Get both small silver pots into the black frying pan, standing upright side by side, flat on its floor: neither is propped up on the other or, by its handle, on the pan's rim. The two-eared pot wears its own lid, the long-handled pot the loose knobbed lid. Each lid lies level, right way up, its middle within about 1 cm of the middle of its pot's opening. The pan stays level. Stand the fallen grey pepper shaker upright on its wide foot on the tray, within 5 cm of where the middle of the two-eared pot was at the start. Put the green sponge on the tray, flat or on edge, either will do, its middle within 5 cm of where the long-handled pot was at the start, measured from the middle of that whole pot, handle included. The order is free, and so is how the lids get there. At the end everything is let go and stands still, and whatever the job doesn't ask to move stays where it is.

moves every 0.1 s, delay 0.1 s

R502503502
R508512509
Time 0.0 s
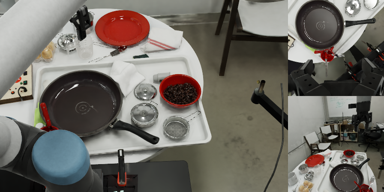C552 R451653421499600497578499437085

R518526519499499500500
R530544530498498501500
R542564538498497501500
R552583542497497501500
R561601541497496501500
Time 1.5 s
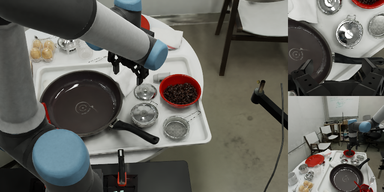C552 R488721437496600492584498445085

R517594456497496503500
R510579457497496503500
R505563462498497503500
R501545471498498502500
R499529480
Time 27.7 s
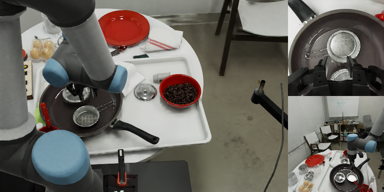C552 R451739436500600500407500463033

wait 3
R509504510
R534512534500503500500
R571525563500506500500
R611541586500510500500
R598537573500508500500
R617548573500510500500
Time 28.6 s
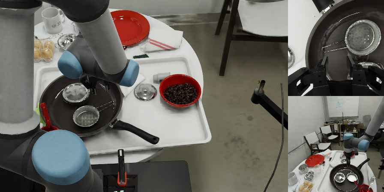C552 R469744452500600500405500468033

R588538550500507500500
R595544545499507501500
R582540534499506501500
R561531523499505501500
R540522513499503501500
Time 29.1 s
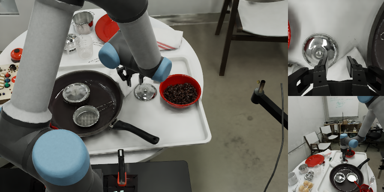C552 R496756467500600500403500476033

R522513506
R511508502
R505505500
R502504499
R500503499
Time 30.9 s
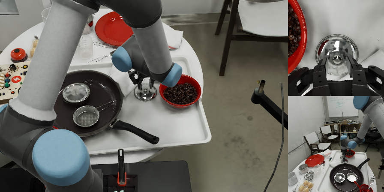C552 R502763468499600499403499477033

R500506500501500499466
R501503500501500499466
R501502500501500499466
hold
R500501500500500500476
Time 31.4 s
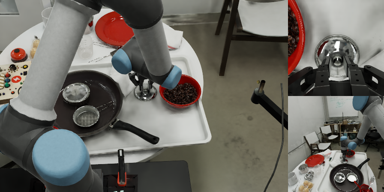C552 R502764468500600500403500477015

R500501499500500500485
R500501499499500500485
R500501499499500500485
hold
hold
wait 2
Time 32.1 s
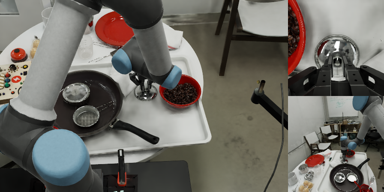C552 R502764468500600500403500477015

R498497500
R497493502
R496486502
R494480502500501500490
R492466500500499500490
R489454497500497500490
R478446489500494500490
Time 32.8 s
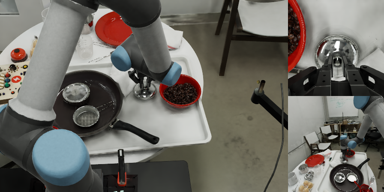C552 R501760468500600499403500477015

R468440481501492500490
R464446478501491500490
R463452477501491500490
R472466483500494500490
R481478489500496500490
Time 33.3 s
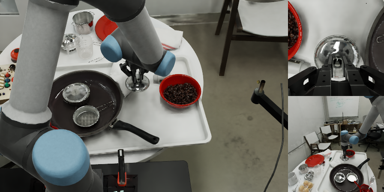C552 R493745463500600500405499470015

R488487494
R493493497
R496495499
R497497500
R498497500
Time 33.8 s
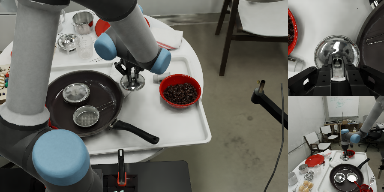C552 R489741461499600500405499468015

R499498501
hold
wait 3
R487505495
R452515479500498499490
R410526454500496500490
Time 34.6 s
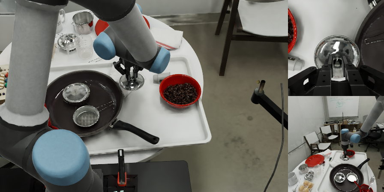C552 R487741460500600500405499467015

R377532427500494500490
R395526434500495500490
R396522424500494500490
R418515433500495500490
R442509449500497500490
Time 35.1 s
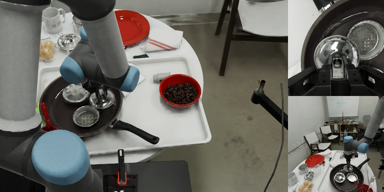C552 R458749444500600500407500463015

R464505466
R481502481
R491501491
R496500496
R499500498
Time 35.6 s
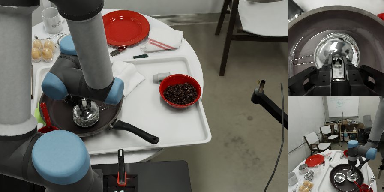C552 R447750433500600499408500461015

hold
hold
R501500502
R501500502
R501500502
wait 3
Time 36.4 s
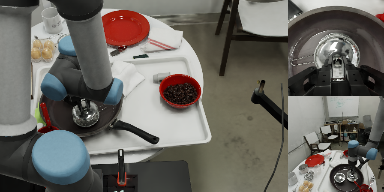C552 R447750433500600500408500461015

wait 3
R500505499
R500509499
R500512499
R500514499
R500515499
R500514500
R500512500
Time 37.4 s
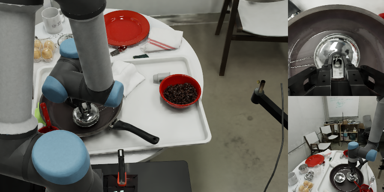C552 R447753433500600499408500461015

R500510500
R500506500500500500519
R500504500500500500519
R500502500500500500519
R500502500500500500519
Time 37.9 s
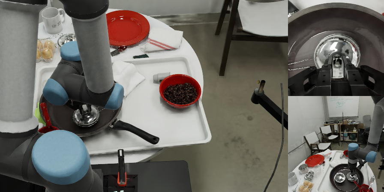C552 R447756433500600499408500461018

R500501500500500500516
hold
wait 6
R500496500
R500492500
R500482500
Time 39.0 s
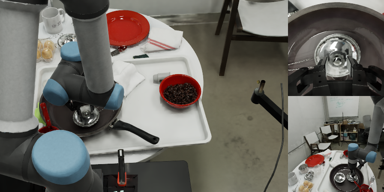C552 R447756433500600499408500461034

R500472500
R500465499500505499540
R500460499499511499540
R499468499499510499540
R499477499499508499540
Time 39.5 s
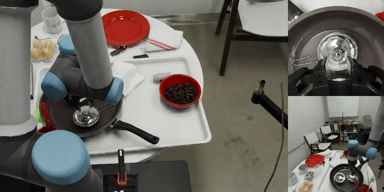C552 R447747433500600499406500465044

R499486499499505500540
R499492500499503500527
R499496500500501500512
R499497500500500500511
hold
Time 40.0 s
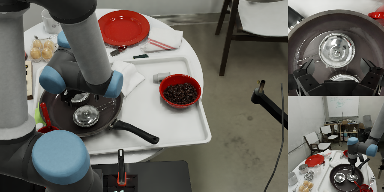C552 R447744433500600498405500470082

hold
hold
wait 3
R502502503
R506503514
R513505530500501500500
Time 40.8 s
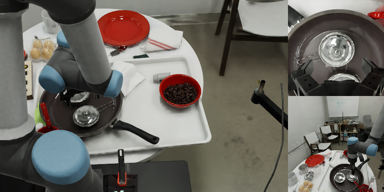C552 R447744433500600498405500469085

R522508550499502500500
R532511569
R542514586499503500500
R551517599499504500500
R558519608499504500500
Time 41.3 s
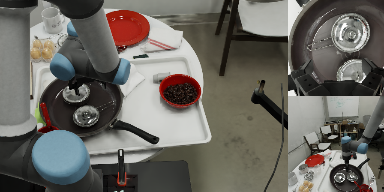C552 R455746452500600498404500470085

R564522614499505499500
R551518587499504499500
R554520587499504499500
R557521586499504500500
R562523590499504500500
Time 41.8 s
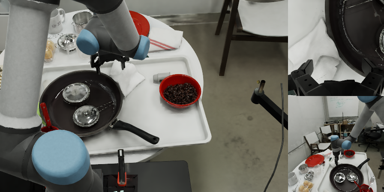C552 R469751480501600498404500474085

R565525590499504500500
R565525584499504500500
R561524575499503500500
R554522562499503500500
R545519549
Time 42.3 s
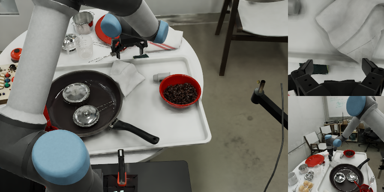C552 R487757506501600497403500477085

R534515534
R523511521
R514508511
R509505505
R506504501
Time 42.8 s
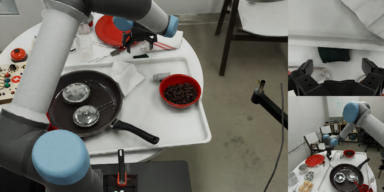C552 R496761517501600497402500478085

R504503499
R503503499
R502502499
R501502499
hold
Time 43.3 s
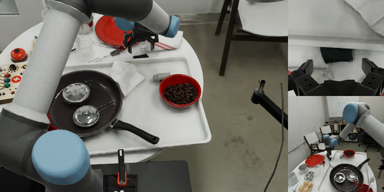C552 R497762517501600496402500479085

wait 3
R500505499500503500500
R500511499500505500500
R500517499500505500500
R500521499500504500500
R500519499
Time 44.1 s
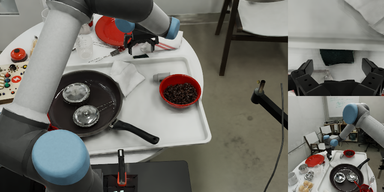C552 R497764517501600496402500482085

R500517500
R501515500
R501511500
R501509500
R500506501500500500460
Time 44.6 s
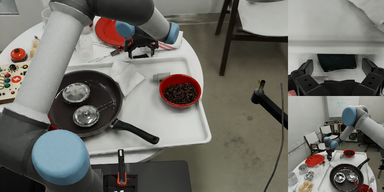C552 R497769516501600496401500483085

R500503501500500500460
R500501501500500500460
hold
R500500501500500500460
R500500501500500500460
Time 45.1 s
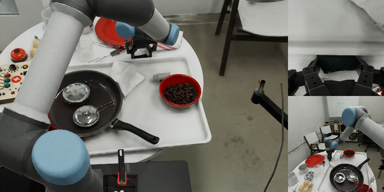C552 R497770516500600496401500483058

R500500501500500500460
R500500500500500500460
R500500500500500500460
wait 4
R495499504
R491499508
R491499508
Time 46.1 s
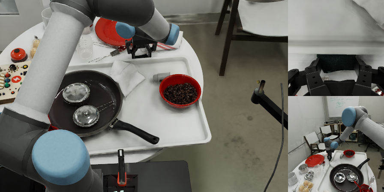C552 R497770517501600496401500483055

R487498511
R485498512500499500490
R487498511
R489491508500498500490
R492483505
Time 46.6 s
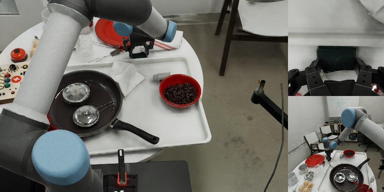C552 R494769520501600496401500483055

R496468499500502500490
R500454496501506500490
R507444482501509500490
R513439470501512500490
R516444465501512500490
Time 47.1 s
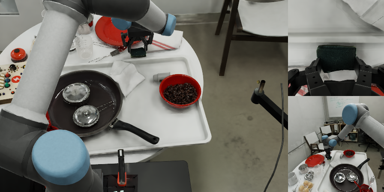C552 R493761518500600496401500486055

R517451463500512500490
R513465472500509500490
R509477482500506500490
R505486490500504500490
R503491495
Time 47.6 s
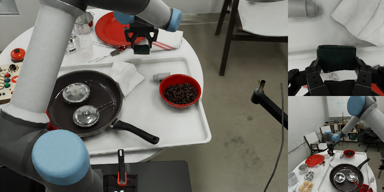C552 R497748509500600496400500497055

R502494498
R501495499
R501496500
R501497500
hold
